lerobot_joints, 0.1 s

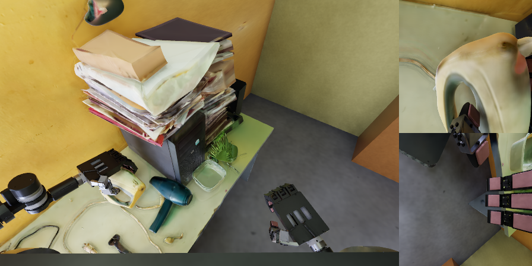R joints 94 -54 -143 -113 -72 35 82, 363 -288 145, 30 78 -55, 89 -44 -14, 48, tips -26 91 161, -30 138 166, -36 162 144, -32 181 117. L joints 44 42 155 82 28 8 94, 535 376 92, -16 -84 -52, -89 -10 44, 66, tips -39 -89 163, 2 -177 184, -15 -194 155, -20 -209 125. Torso joints 24. Base. Camera 110 -1 913, 67 0 -75, 0 -100 0
{"right_j1.pos": 94.2, "right_j2.pos": -53.5, "right_j3.pos": -142.9, "right_j4.pos": -112.8, "right_j5.pos": -71.5, "right_j6.pos": 35.4, "right_j7.pos": 82.3, "right_grip.pos": 41, "right_thumb_x.pos": -26.1, "right_thumb_y.pos": 91.2, "right_thumb_z.pos": 160.9, "right_index_x.pos": -30.2, "right_index_y.pos": 138.0, "right_index_z.pos": 165.7, "right_middle_x.pos": -35.6, "right_middle_y.pos": 162.0, "right_middle_z.pos": 143.9, "right_ring_x.pos": -31.8, "right_ring_y.pos": 181.1, "right_ring_z.pos": 117.0, "left_j1.pos": 44.1, "left_j2.pos": 41.5, "left_j3.pos": 155.2, "left_j4.pos": 82.5, "left_j5.pos": 27.7, "left_j6.pos": 7.5, "left_j7.pos": 93.6, "left_grip.pos": 54, "left_thumb_x.pos": -38.8, "left_thumb_y.pos": -89.1, "left_thumb_z.pos": 163.2, "left_index_x.pos": 2.0, "left_index_y.pos": -177.1, "left_index_z.pos": 183.6, "left_middle_x.pos": -14.8, "left_middle_y.pos": -194.0, "left_middle_z.pos": 155.4, "left_ring_x.pos": -19.8, "left_ring_y.pos": -209.4, "left_ring_z.pos": 125.2, "t1.pos": 24.5, "forward.pos": 0.0, "left.pos": 0.0, "turn_left.pos": 0.0}

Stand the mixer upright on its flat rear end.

{"right_j1.pos": 94.2, "right_j2.pos": -53.5, "right_j3.pos": -142.9, "right_j4.pos": -112.8, "right_j5.pos": -71.5, "right_j6.pos": 35.4, "right_j7.pos": 82.3, "right_grip.pos": 40, "right_thumb_x.pos": -26.6, "right_thumb_y.pos": 91.0, "right_thumb_z.pos": 161.1, "right_index_x.pos": -29.9, "right_index_y.pos": 138.6, "right_index_z.pos": 166.2, "right_middle_x.pos": -35.7, "right_middle_y.pos": 161.9, "right_middle_z.pos": 143.8, "right_ring_x.pos": -31.4, "right_ring_y.pos": 181.8, "right_ring_z.pos": 117.5, "left_j1.pos": 39.4, "left_j2.pos": 40.2, "left_j3.pos": 162.6, "left_j4.pos": 87.8, "left_j5.pos": 28.0, "left_j6.pos": -0.1, "left_j7.pos": 92.6, "left_grip.pos": 53, "left_thumb_x.pos": -38.6, "left_thumb_y.pos": -89.2, "left_thumb_z.pos": 163.1, "left_index_x.pos": 2.1, "left_index_y.pos": -177.6, "left_index_z.pos": 183.9, "left_middle_x.pos": -14.7, "left_middle_y.pos": -194.0, "left_middle_z.pos": 155.4, "left_ring_x.pos": -20.0, "left_ring_y.pos": -209.3, "left_ring_z.pos": 125.1, "t1.pos": 24.5, "forward.pos": 0.0, "left.pos": 0.0, "turn_left.pos": 0.1}
